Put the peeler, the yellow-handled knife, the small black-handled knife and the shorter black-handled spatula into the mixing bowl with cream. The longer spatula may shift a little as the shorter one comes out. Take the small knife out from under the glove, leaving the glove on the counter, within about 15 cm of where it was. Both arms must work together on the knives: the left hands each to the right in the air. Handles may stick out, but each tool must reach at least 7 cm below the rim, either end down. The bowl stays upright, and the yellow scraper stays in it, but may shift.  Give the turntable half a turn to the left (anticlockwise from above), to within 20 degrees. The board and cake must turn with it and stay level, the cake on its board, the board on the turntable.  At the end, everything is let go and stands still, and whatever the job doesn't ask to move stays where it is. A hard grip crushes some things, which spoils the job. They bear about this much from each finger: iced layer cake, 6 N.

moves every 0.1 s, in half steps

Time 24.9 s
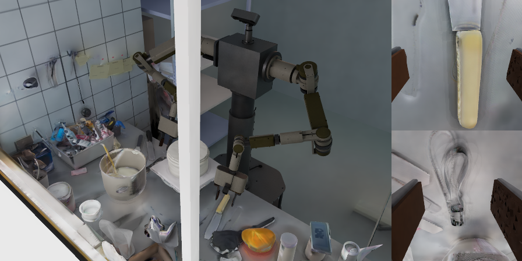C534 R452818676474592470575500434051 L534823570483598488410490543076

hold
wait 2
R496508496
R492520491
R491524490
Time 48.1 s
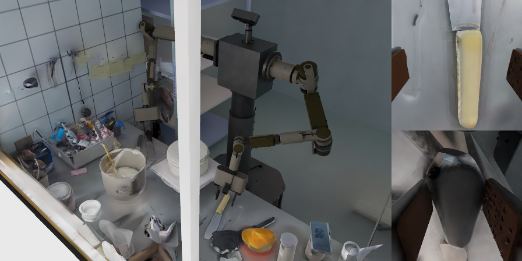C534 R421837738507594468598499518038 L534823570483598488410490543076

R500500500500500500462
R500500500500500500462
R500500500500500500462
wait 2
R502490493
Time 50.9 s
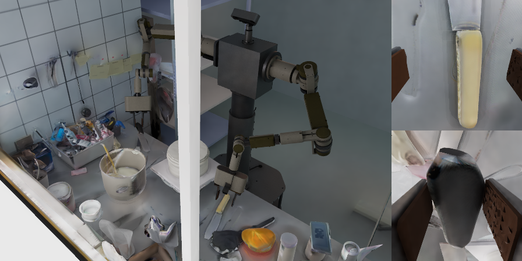C534 R414789690499590457594516531038 L534823570483598488410490543076

R491360406491488516490
R496408442492492512490
R500464479497496505490
R500492494
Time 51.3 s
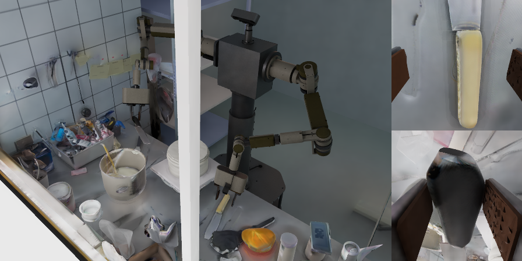C534 R413774680495588453591523534038 L534823570483598488410490543076

hold
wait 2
R492502491503500503490
R471502470507500510490
R452500441512500519490
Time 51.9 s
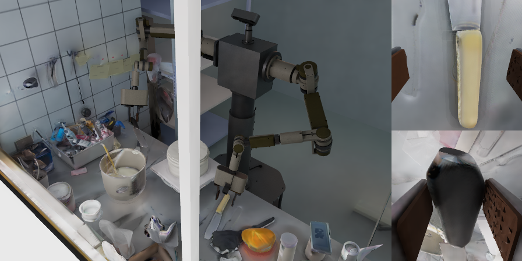C534 R409774676490590457590526535038 L534823570483598488410490543076

R441496416516500526490
R443486400517498531490
R455478395515500532490
R470472403514502531490
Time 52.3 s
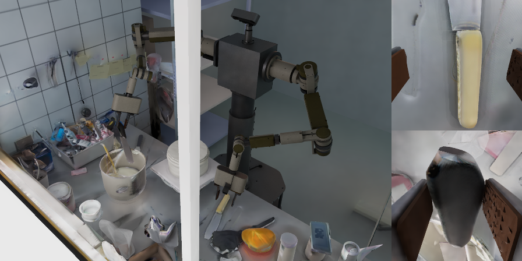C534 R396771657469590469582542539039 L534823570483598488410490543076

R485474423510502523490
R497482452506502513490
R504492480
R503498495
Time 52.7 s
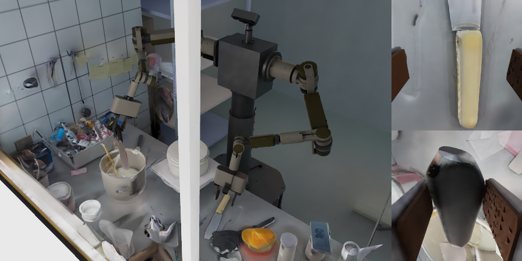C534 R395768648461588473579547540038 L534823570483598488410490543076

hold
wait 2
R502506490504500502490 L497510500502500496500
R507512481511500503490 L496518501502500493500
R510514475514500504490 L496520504502502493500
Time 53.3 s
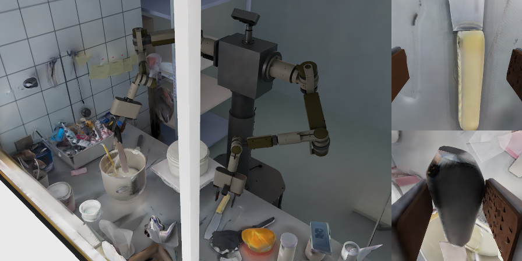C534 R395769646459589478578546542038 L534825570486598489410492543076

R510512478511498503490 L497516503503502495500
R508512479511500503490 L497516503502500496500
R510514478512500505490 L497520503500500494500
R510514475512498505490 L497520503502500493500
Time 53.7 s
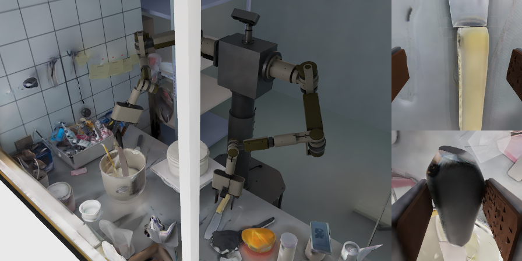C534 R396772641456589486576545546038 L534829571491599490410496543076

R510514478511500503490 L496518501
R508512482511500503490 L497516503502500496500
R509510484508500503490 L499514501
R508510482508500503490 L497512500
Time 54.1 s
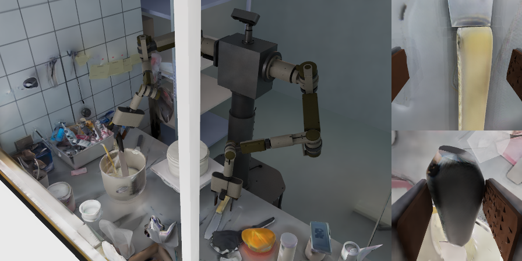C534 R398774638454588493575543549038 L533832571493599491410498543076

R506508486508500503490 L500512500501502499500
R505508488507500502490 L500512503
R505508488507500502490 L499510501500500497500
R506506492 L499506501
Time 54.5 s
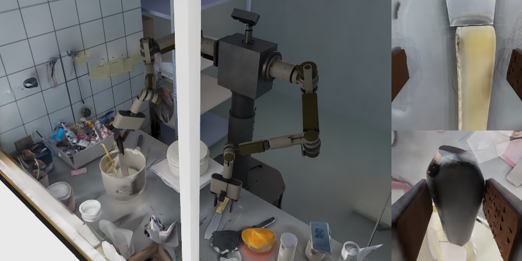C534 R399776635452588498575542551038 L533835571495600492410499544076

R506504492503500500490 L499506501
R503504492504500502490 L500508500
R503504492504498502490 L500506500
R505506493504498502490 L500506500
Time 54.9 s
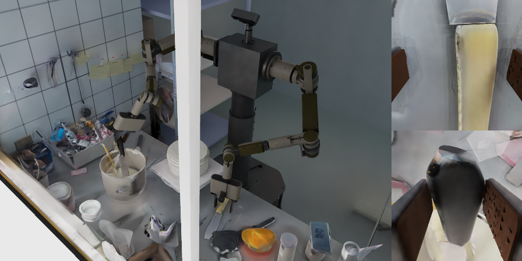C534 R399777634451587500574541553038 L533836571495600492410499544076

R503504495 L499506499
R503504495503500500490 L500504500
R502504496504500502490 L500504500
R503502495 L500504500
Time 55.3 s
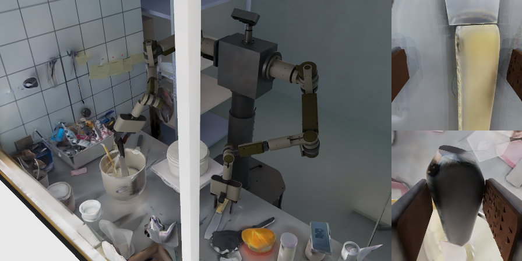C534 R399778633450587502574541554038 L533837571495600492410499544076

R503502495503500500490 L500504500
R502502496
R503502495 L500504500
R502504496503500500490 L500504500
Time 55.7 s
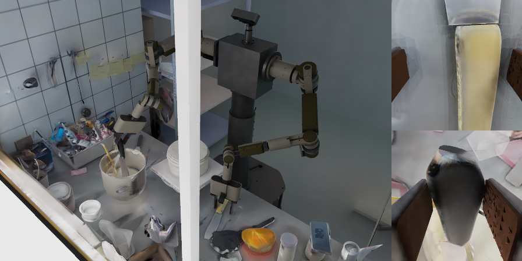C534 R400778632450587504574540554038 L533838571495600492410499544076

R502504496 L500504500
R504502496503500500490
R503502497 L500504500
R502502496503500503490
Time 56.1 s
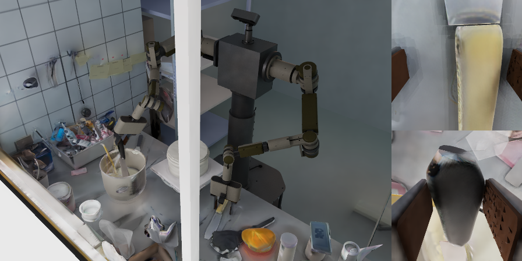C534 R400779631450586506574539555038 L533839571495600492410499544076

R502504496 L500504500
R503504497
hold
hold
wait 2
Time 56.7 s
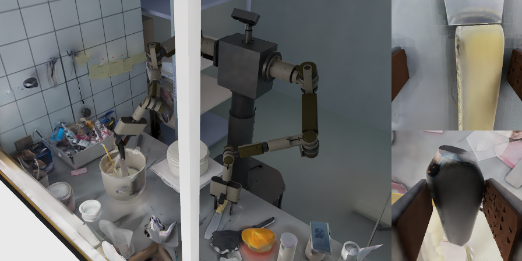C534 R400779631449586506574540555038 L533839571495600492410499544076

R500500500501500499514 L500500500501500499460
R500500500501500499513 L500500500501500499460
R501498499500500500507 L499500501500500500460
L500500500500500500460
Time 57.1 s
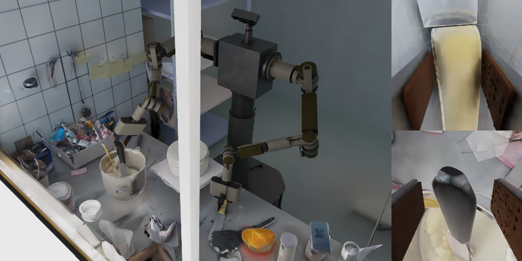C534 R400779631449586507574539555051 L533839571495600492410499544033

L500500500500500500468
L500500500500500500469
L500500500500500500469
R501494499
R506490497
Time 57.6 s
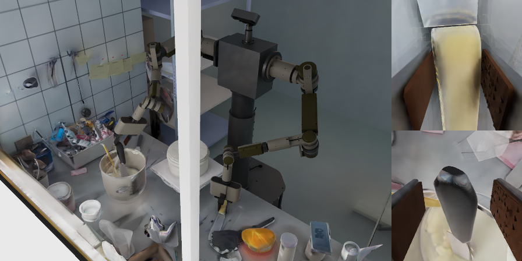C534 R400778631449586507573539555050 L533839571495600492410499544033

R507488496
R506486497
R506486497
R507486496
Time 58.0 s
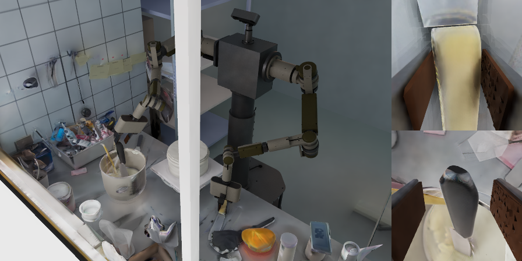C534 R401775630449586507573540555050 L533839571495600492410499544033

R506490497 L500490500
R503494497 L500482500
R501496499 L500480500
R503496500 L500482500
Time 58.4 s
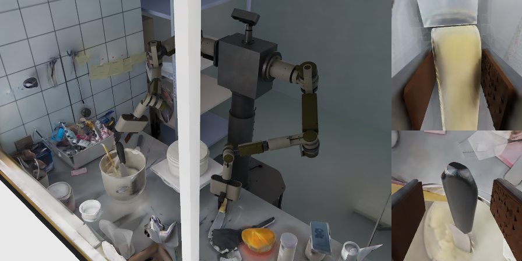C534 R402774630449586507573540555050 L533836571495600492410499544033

R504496499 L500484500
R501496499 L500486500
L500492500
R501486499 L500486500
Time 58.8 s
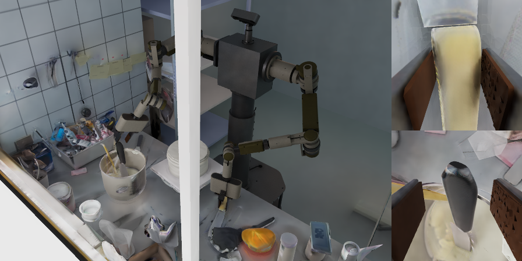C534 R402773630449586507573540555050 L533833571495600492410499544033

R503476500 L500476500
R501472499 L499472499
R501472499 L499474499
R501480499 L499484499
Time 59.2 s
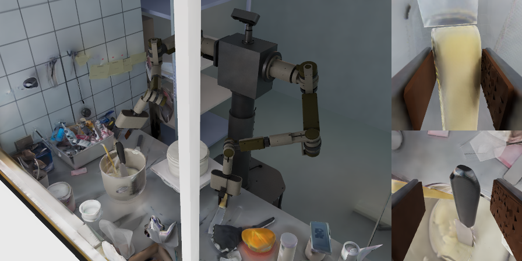C534 R403768630449586507573540555050 L533828571495600492410499544033

R500492500 L500494500
R500500500
hold
hold
hold
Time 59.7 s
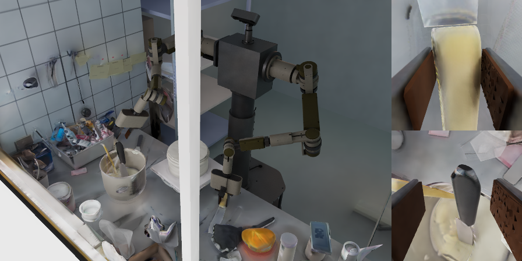C534 R403767630449586507573540555050 L533828571495600492410499544033

L495486491501494499490
L478446469502482496490
L458392449502470496490
L442340447506462497490
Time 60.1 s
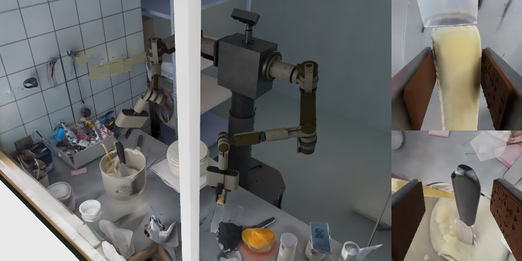C534 R403767630449586507573540555050 L528811564500600494404502528033

L436306455509458498490
L436288474510460502490
L444296497511468503490
L458328508508476503490
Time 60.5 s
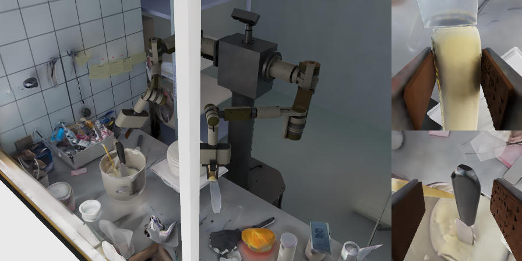C534 R403767630449586507573540555050 L517769560501600503400501500033

L475392509505486503490
L490458504
L497492500
hold
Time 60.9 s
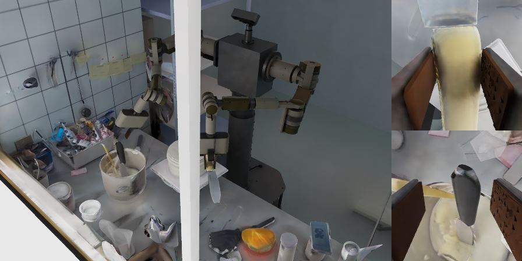C534 R403767630449586507573540555050 L515760561500600505400500496033

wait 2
R504498496
R514496482493500501500
R529492466484502501500
R541488456479504500500
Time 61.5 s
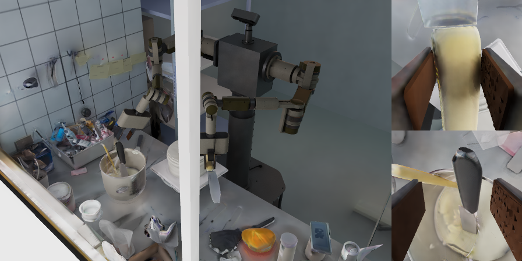C534 R407766625449586501574544551050 L515760561500600505400500496033

R557484444473504497500
R573480435469504495500
R585476430465504494500
R599474428462504488500
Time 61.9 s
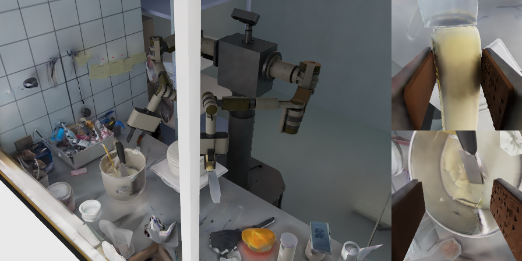C534 R424762610452586480578552535050 L515760561500600505400500496033

R612470430461504484500
R624466435460504482500
R637466440462504478500
R640464450466504474500
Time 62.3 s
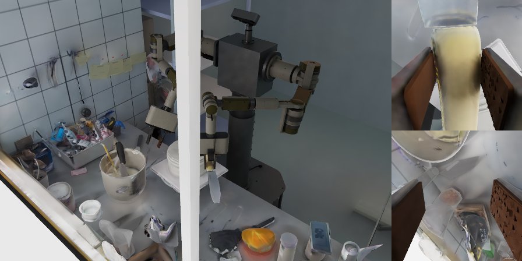C534 R451754596464583457587546516050 L515760561500600505400500496033

R644464460468504473500
R645466470471504470500
R643468483475502466500
R636468494479500468500
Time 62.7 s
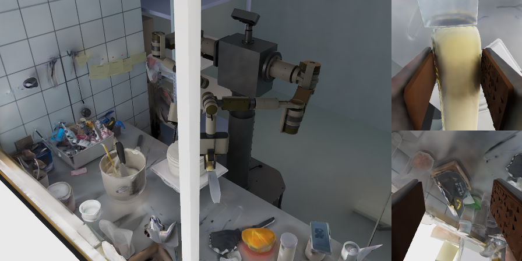C534 R483747590483578440597525505050 L515760561500600505400500496033

R625472501482500471500
R613476506486500472500
R599480511491498475500
R577484511494498481500
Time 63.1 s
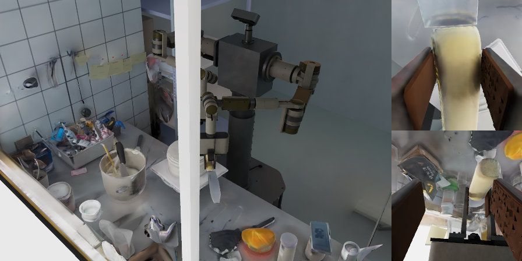C534 R506742591498573432600506503050 L515760561500600505400500496033

R555490510495500486500
R531494507498500491500
R511498503
hold
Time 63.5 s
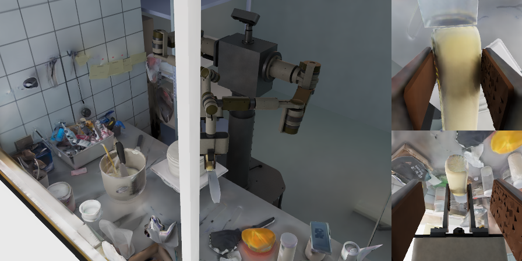C534 R512741592502572431600500503050 L515760561500600505400500496033

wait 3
L498492510
L498484518
L498482518
L498482518
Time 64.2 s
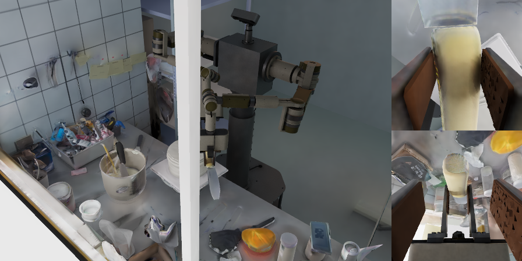C534 R512741592502572431600500503050 L514757564500600505400500496033

L497482521
L497482521
L498482518
L498480518
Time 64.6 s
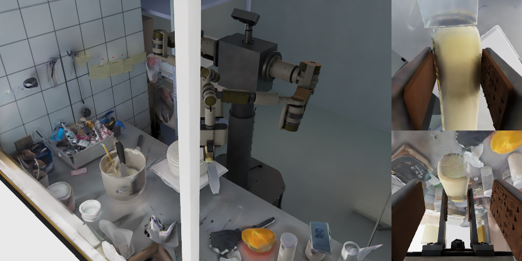C534 R512741592502572431600500503050 L514753569500600505400500496033

L498480518
L498480518
L499480520
L499480520
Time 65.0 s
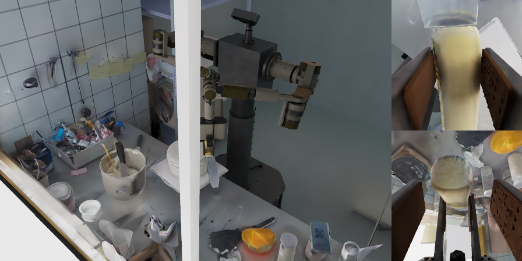C534 R512741592502572431600500503050 L514749573500600505400500496033

L499480517
L499480517
L498480518
L498480518
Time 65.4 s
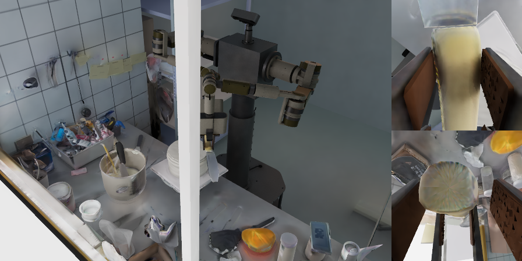C534 R512741592502572431600500503050 L513745577500600505400500496033

L501488510
hold
hold
hold
hold
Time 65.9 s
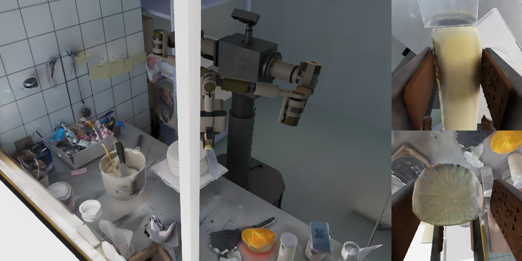C534 R512741592502572431600500503050 L513744578500600505400500496033

R500500500500500500460
R500500500500500500460
R500500500500500500471
R500500500500500500471
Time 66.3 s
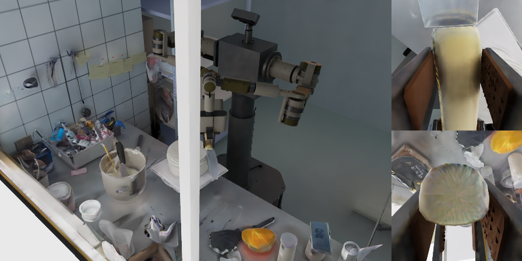C534 R512741592502572431600500503029 L514744578500600505400500496033

R500500500500500500471
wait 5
L499500499500500500521
L500500500500500500521
L499500501500500500513
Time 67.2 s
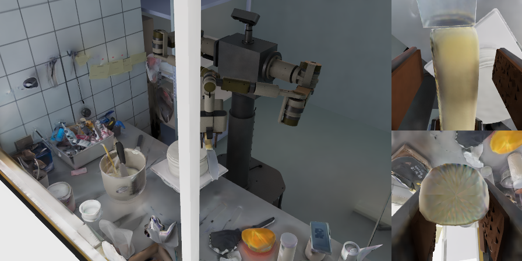C534 R512741593502573431600500503029 L513744578500600505400500496053

hold
hold
hold
L500490497
L500478494
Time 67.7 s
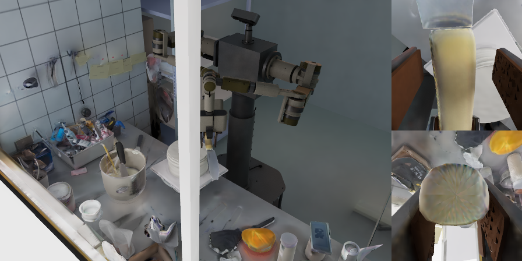C534 R512741593502573431600499503029 L513742578500600505400500495053

L499472493
L499474493
L500474494
L500472494
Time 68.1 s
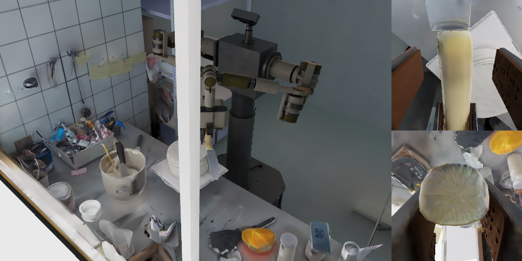C534 R512741593502573431600499503029 L514736576500600505400500495053

L499472493
L499474493
L497486497
hold
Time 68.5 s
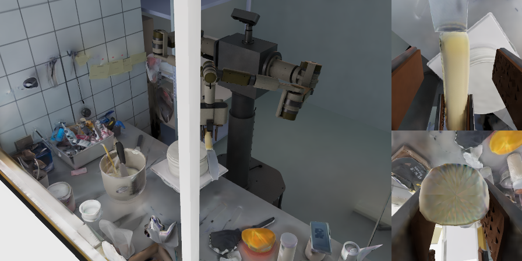C534 R512741593502573431600499503029 L513732575500600505400500495053

hold
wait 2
R487506501500504500490
R454524506503518500490
R415546516505534503490
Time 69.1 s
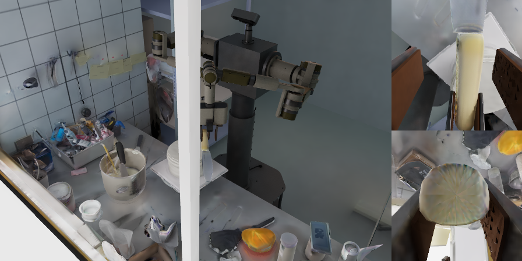C534 R505744594495574432600500493029 L513732575500600505400500495053

R381560529505546503490
R360568542503558503490
R348570558498566504490
R352564571493568507490
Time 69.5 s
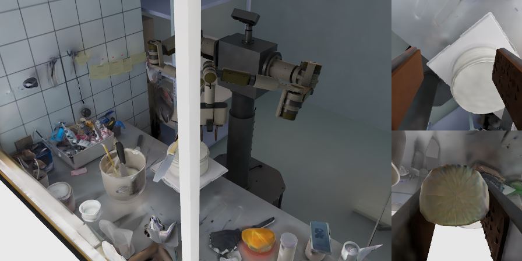C534 R474758605462572442586504449029 L513732575500600505400500495053

R358558581490568507490
R379546584488560508490
R402534577487550509490
R431526564488540508490
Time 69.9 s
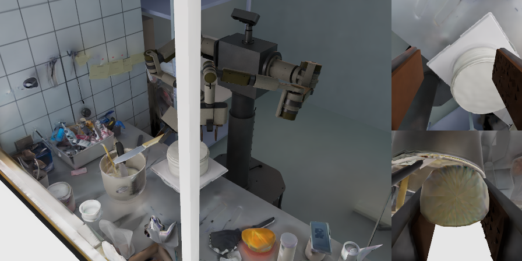C534 R449766622435564458556502417029 L513732575500600505400500495053

R462514539493522504490
R488506513497506500490
R497502503
hold
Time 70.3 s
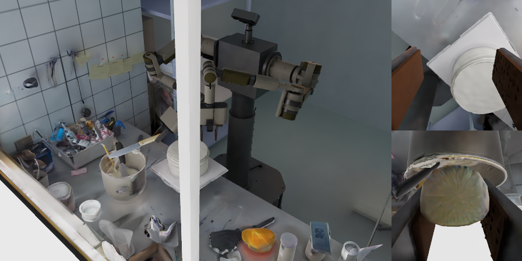C534 R446767625432562461550500414029 L513732575500600505400500495053

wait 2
L503512492499502501500
L510542469497508505500
L524584443497516508500
L543624422495522510500
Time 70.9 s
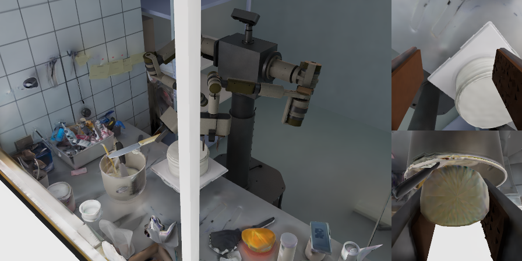C534 R446767625432562461550500414029 L516745566495600502400495505053

L566654412491526511500
L587674414488532511500
L611684423485540510500
L628680442482544510500
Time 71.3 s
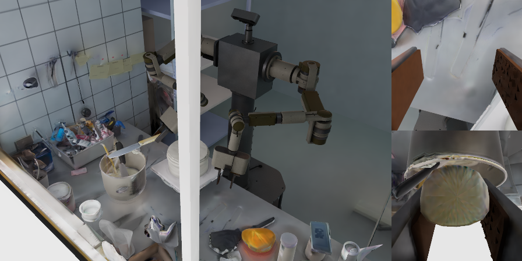C534 R446767625432562461550500414029 L534781549484599494407487535053

L642670467480546507500
L648648494480548505500
L645620518480550505500
L635594535480550502500
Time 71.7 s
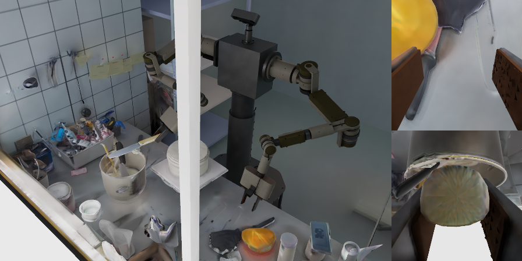C534 R446767625432562461550500414029 L562810549475596486429492570053

L618566545483544499500
L592544546486536502500
L567526539490528501500
L541514525496516498500
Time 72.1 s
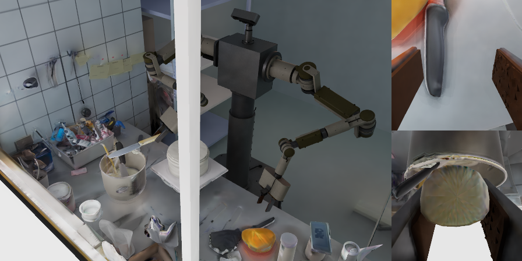C534 R446767625432562461550500414029 L579818558470594484450499586053

L516504509
L504500502
hold
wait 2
R499504499501500499490 L503512495
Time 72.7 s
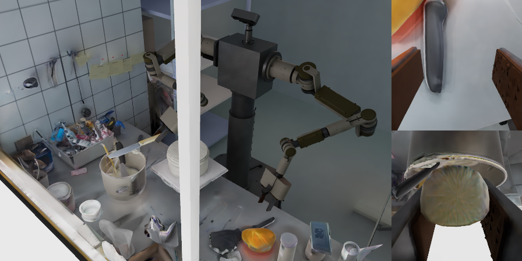C534 R446767625433563461550500414029 L580819559470594484451499587053

R495506497503500495490 L506520489
R495506497503500495490 L509522489
R492504497503500495490 L509522489500498500500
R495506497505500493490 L511524488
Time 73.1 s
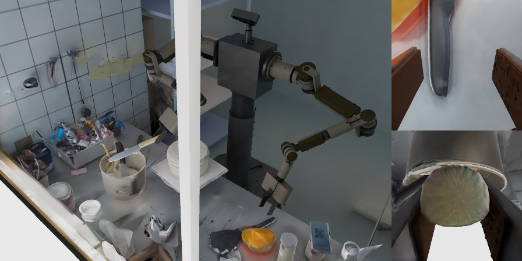C534 R446769625436567463550500414029 L582823556470594484451499587053

R493504498503502495490 L509522489
R493504495503500495490 L506522489
R493504495503500495490 L505524490
R493504498503500495490 L506524492
